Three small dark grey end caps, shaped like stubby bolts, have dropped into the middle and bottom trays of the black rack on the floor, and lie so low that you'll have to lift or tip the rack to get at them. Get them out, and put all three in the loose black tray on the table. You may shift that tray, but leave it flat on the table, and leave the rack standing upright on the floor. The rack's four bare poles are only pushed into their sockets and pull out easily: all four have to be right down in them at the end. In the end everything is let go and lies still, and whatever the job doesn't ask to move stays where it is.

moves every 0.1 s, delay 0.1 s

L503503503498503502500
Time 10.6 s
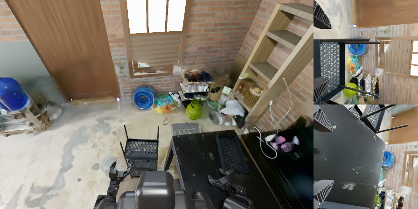C546 R611778346464556575590501543094e585760233 L445778365511525596599498489095e435757220

L505506506496505504500
L508506511495508507492e462504519
L511508513493511509492e455506527
L513510515492512511488
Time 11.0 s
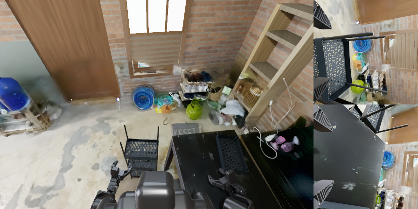C546 R611778346464556575590501543094e585760233 L448782367518534593598505480092e427759226

L514510516492512510491
L514509516492513510489
L513509516492513510492
L513510517492513510490
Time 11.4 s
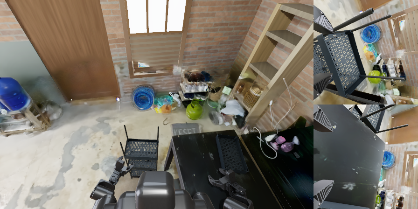C546 R611778346464556575590501543094e585760233 L454788373527549583591516461079e413762242

L513511517492512511493
L512511517492512511490
L513511516491513510493
L512511517491513510490
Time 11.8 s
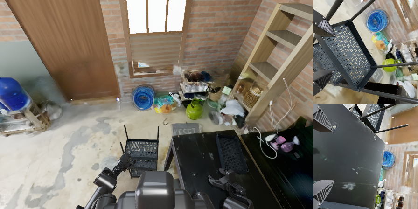C546 R611778346464556575590501543094e585760233 L459793378533564570579523443068e404761264

L513511517492512511493
L512511517492512511490
L512511516491513511492
L509511517492512511490
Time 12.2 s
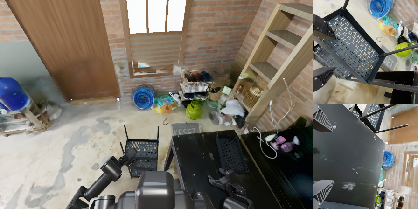C546 R611778346464556575590501543094e585760233 L465799384534577554563524426057e400756286

L509511516492512511493
L507512513491512511493
L506511512492512511495
L505512510492513511494
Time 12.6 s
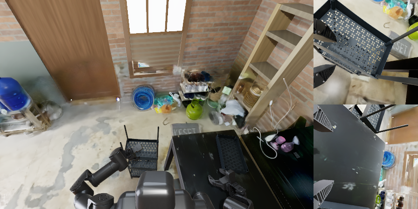C546 R611778346464556575590501543094e585760233 L469804389529588537544522413048e401747306

L504512509491513511500
L502511508492512512500
L501510507492512512500
L500511504491512511500
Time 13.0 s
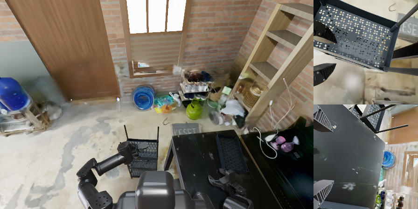C546 R611778346464556575590501543094e585760233 L471810391520596521524516404044e406738320

L498510504493511510500
L498507503496507507500
L498506502496506506500
L498506501495507506500
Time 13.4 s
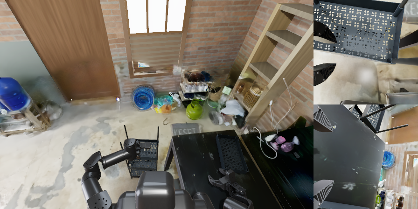C546 R611778346464556575590501543094e585760233 L471813391510599509509508401044e413732328

L498506501495507507500
L498506501495507506500
L499506502496506505500
L498503502498503504500
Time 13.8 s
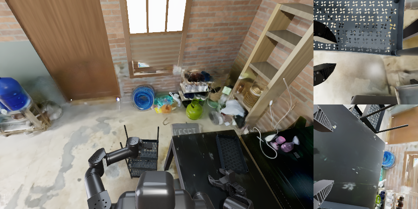C546 R611778346464556575590501543094e585760233 L471816391502600501498501400043e417729332

hold
hold
hold
hold
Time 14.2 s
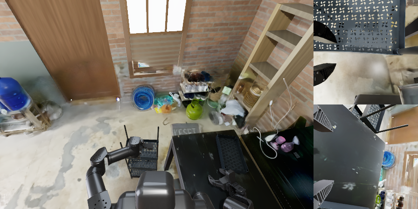C546 R611778346464556575590501543094e585760233 L471816392500600500496500400043e420729333

L502511501500500500493
L505522501500500500493
L505528498499500500488
L504525498499500500491
L502521498500500500494
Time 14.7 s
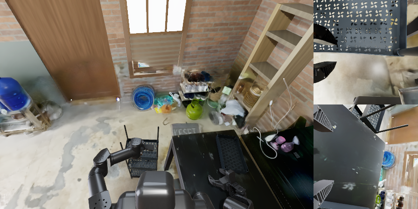C546 R611778346464556575590501543094e585760233 L473824392500600500496500400034e423732333

L502517499
L501511499
L501508499500499500495
L501508500500499500495
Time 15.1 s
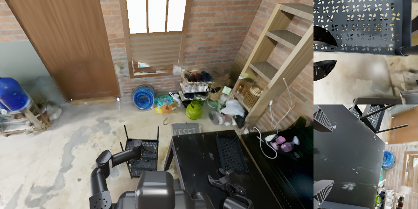C546 R611778346464556575590501543094e585760233 L473830392500600500496500400030e425736333

L501509499
L500508499
L501508499
L501508500
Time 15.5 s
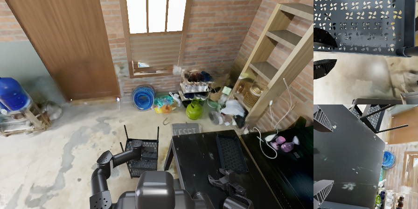C546 R611778346464556575590501543094e585760233 L473833392499600500497500400026e426737332

L501507499
L500504499500500499474
L501501499500500499474
L500500500500500500483
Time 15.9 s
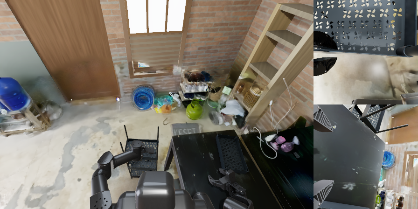C546 R611778346464556575590501543094e585760233 L473835392500600500496500400010e427738332

hold
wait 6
L500498500502500500498
L500496500505500500498
L500492501506500500498
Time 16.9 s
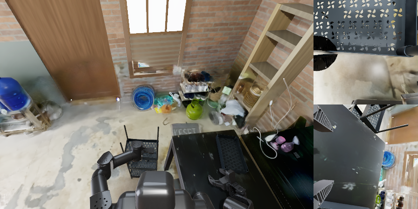C546 R611778346464556575590501543094e585760233 L473835391500600502496502400003e426738332

L501487502505500499498
L502476505504500499497
L503467505
L504457509
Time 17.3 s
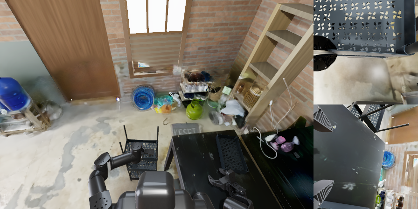C546 R611778346464556575590501543094e585760233 L473830389500600505497505400003e422737330

L505452510503500499497
L509446509503499499497
L512441508503498499497
L516439507503497499497
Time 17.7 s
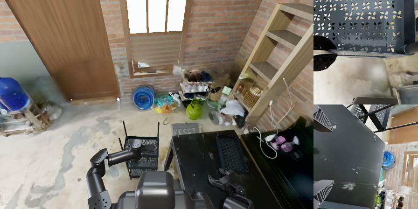C546 R611778346464556575590501543094e585760233 L475813389499600505499505400003e419729333

L518439507503496499497
L520440506503496500497
L520439505503497500497
L519439505504497499497
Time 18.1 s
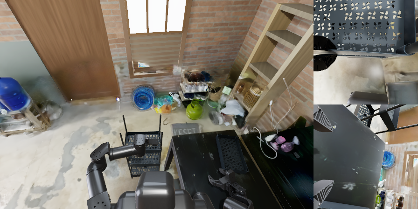C546 R611778346464556575590501543094e585760233 L481791388499600504505504400003e423718338

L518440504503496499497
L518440504503496500497
L518439504503496500497
L515440506504496500497
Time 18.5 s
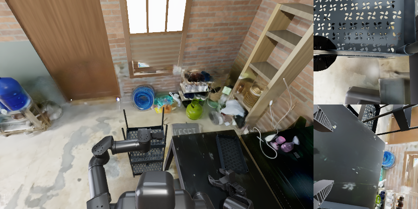C546 R611778346464556575590501543094e585760233 L489769387499600504511504401003e429704342

L514441505503496500497
L513445505504495500497
L512443506505494500497e521437489
L511446508505495500497e518452489
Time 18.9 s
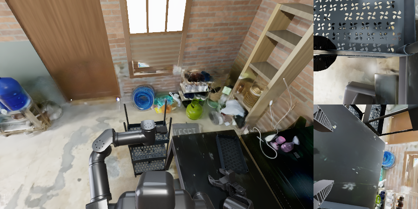C546 R611778346464556575590501543094e585760233 L495750385499600503516503401003e436684342

L509455507505497500497
L506469505503498500497
L505474502
L502484504
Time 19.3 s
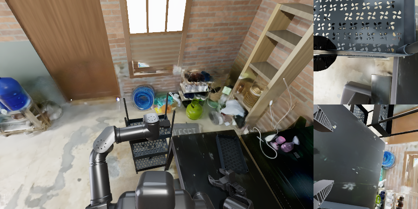C546 R611778346464556575590501543094e585760233 L498736385498600505520506402003e442671338

L501491505
L500495504
L500495504
L500495504
L500495504
L500496503
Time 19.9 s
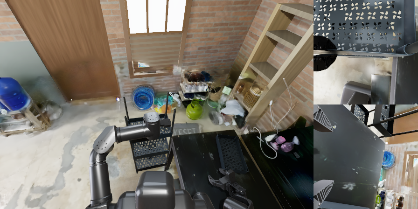C546 R611778346464556575590501543094e585760233 L499734386498600506520506402003e442669338

L500497502
L500498501
hold
hold
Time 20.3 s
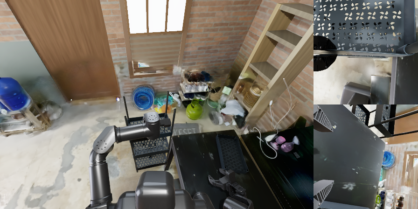C546 R611778346464556575590501543094e585760233 L499733386498600507520507402003e442669337

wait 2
R498499503e501500501
R491497511502498500500e503502504
R479493523505496501500e505503508
R467490533508494501500e508504512
R457486539509493501500e510505516
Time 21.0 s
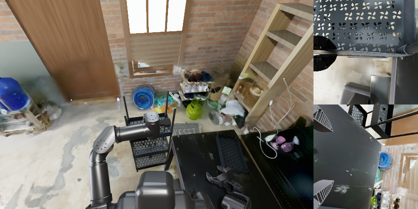C546 R606776353462552576589499546094e587761235 L499733386498600507520507402003e442669337

R446483542510492503500e512506520
R436479543511490504500e514506523
R428477539511490504500e516505525
R421475533511490505500e516504526
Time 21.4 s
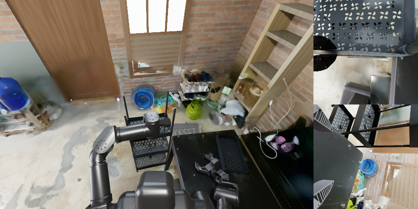C546 R585769371452539578584494554094e593763243 L499733386498600507520507402003e442669337

R416475525509489506500e516502528
R414477516507490506500e517501529
R415479506506490506500e516499528
R417485495503490507500e516498527
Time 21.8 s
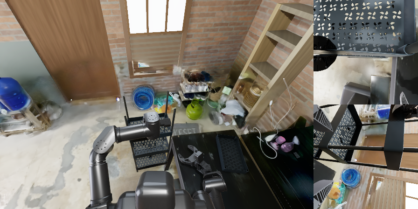C546 R551759382440524576577493564094e600763254 L499733386498600507520507402003e442669337

R423490487501492506500e515496526
R430496480499492505500e515494524
R438502474497493504500e514493523
R448508471496495502500e513492521
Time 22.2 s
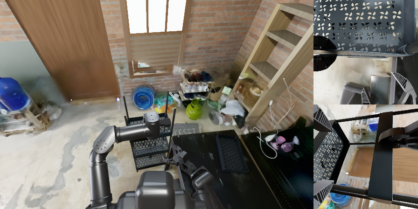C546 R522755378431518570571499571094e607761264 L499733386498600507520507402003e442669337

R456512468495495501500e512492518
R465515469494496500500e511492517
R473517471493498499500e510492515
R480516473494498498500e508493512
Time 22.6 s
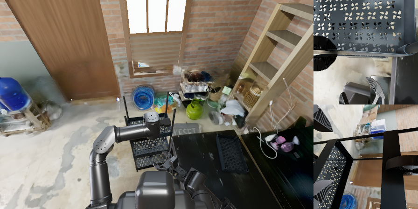C546 R505761367428523565568505573094e612758271 L499733386499600507520507402003e442669337

R486514477495498498500e507494509
R492511484496499498500e505495506
R496506491e503497504
R498502496e501499501
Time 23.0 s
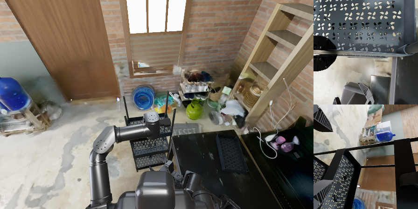C546 R500766359427529562567509574094e615756274 L499733386499600507520507402003e442669337

hold
hold
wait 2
R500501504500502500500e498502501
R502504516500506501500e494505505
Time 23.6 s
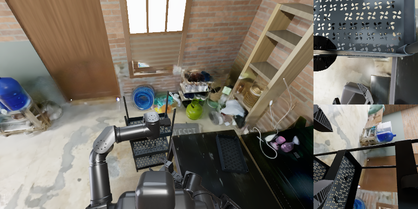C546 R500767359428529562567509574094e614756275 L499733386499600507520507402003e442669337

R504509531499511501500e488510511
R506515543498515501500e482513517
R507518550498518501500e477515523
R507521554497520499500e473515528
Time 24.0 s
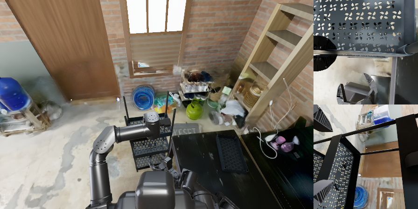C546 R503771373440529575580511560094e609760280 L499733386499600507520507402003e442669337

R504522553497521498500e469514533
R502520551498521498500e467510536
R500520545497520497500e466506537
R499517539498519495500e466503537
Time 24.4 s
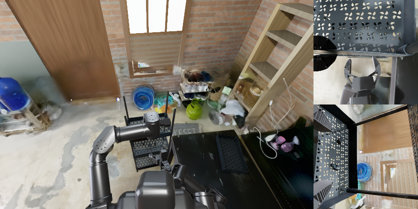C546 R506780394468534588595511530094e597765293 L499733386499600507520507402003e442669337

R497512533499517494500e467499535
R496508526499514494500e471496531
R497503520499511495500e476494526
R499501514500508495500e482495519
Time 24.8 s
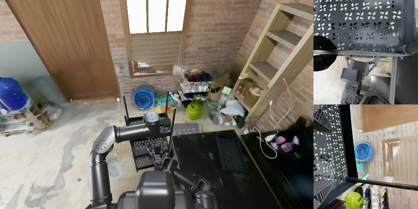C546 R507784406491537592600504508094e585765306 L499733386499600507520507402003e442669337

R499500509500505497500e489496511
R499501503e495498505
hold
hold
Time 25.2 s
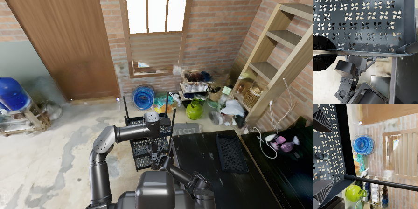C546 R506784410500538593600500500094e580764312 L499733386499600507520507402003e442669337

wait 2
R500503500498500500495
R500506499495500500495
R501506500494500500490
R502504501495501500492
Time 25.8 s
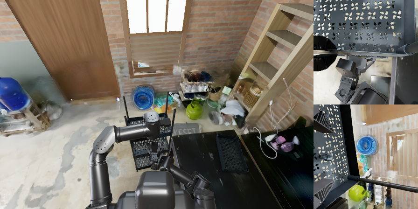C546 R506787409500543590600500500091e580764312 L499733386499600507520507402003e442669337

R502505500495501500489
R500506500494500500492
R501505500494500500490
R501504501495500500492
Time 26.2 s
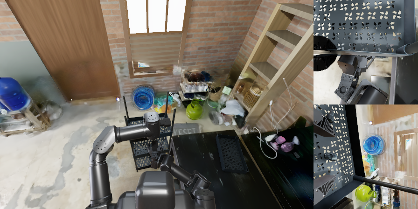C546 R506790408500551586600500500079e579763313 L499733386499600507520507402003e442669337

R501506500495501500490
R501506500494501500492
R501506500494500500490e500495507
R502505501495500500493
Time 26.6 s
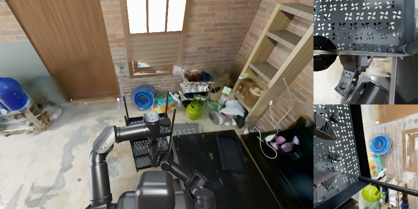C546 R506793408500558581600500500068e578763314 L499733386499600507520507402003e442669337

R502506502495500499491
R501507503494500499494
R501504508495501500494
R501505511495501500500
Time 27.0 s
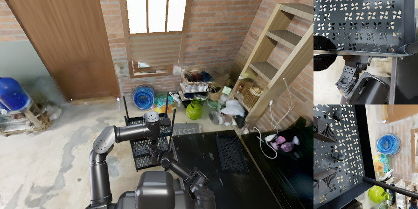C546 R506796408500565576600500500059e577761317 L499733386499600507520507402003e442669337

R501505512495500500500
R500505514495500500500
R500502509
R500501508498500501500e501491510
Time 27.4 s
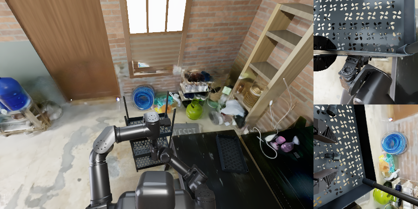C546 R507798413501570571600499500056e574758321 L499733386499600507520507402003e442669337

R500504509497500501500e501489512
R502503511
R500503507498500499500
R498502503498500500460
